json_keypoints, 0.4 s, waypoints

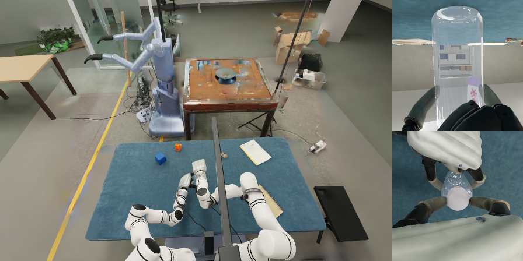R 462 16 173, 2 1 -100, 99 16 2, 33, tips 5 98 123, -4 130 139, -16 84 83, -30 82 72, -46 85 63. L 458 14 92, 21 -95 -24, 98 21 0, 50, tips 20 87 128, 36 131 143, 36 81 84, 45 81 68, 59 83 57. Camera -127 42 1236, 67 -3 -74, -7 -100 -3
{"right": {"points": [460.2, 15.1, 293.1, 435.8, 11.5, 172.6, 488.6, 19.9, 173.5], "thumb": [4.7, 98.2, 122.5], "index": [-4.3, 129.7, 138.6], "middle": [-16.4, 83.6, 83.3], "ring": [-29.8, 82.5, 71.6], "little": [-46.0, 85.4, 63.2]}, "left": {"points": [433.4, 128.1, 121.0, 492.2, 21.8, 91.7, 424.1, 7.0, 91.6], "thumb": [20.4, 87.2, 128.1], "index": [36.2, 131.2, 143.3], "middle": [35.6, 81.0, 84.3], "ring": [44.9, 81.0, 67.6], "little": [59.1, 82.7, 56.6]}}

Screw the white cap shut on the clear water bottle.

{"right": {"points": [460.2, 15.3, 293.0, 427.4, 10.9, 172.4, 496.9, 21.4, 173.6], "thumb": [5.2, 97.9, 123.0]}, "left": {"points": [434.0, 128.2, 120.9, 509.0, 25.2, 91.8, 407.3, 3.6, 91.5], "thumb": [20.7, 86.6, 128.9], "index": [36.2, 130.6, 143.3]}}
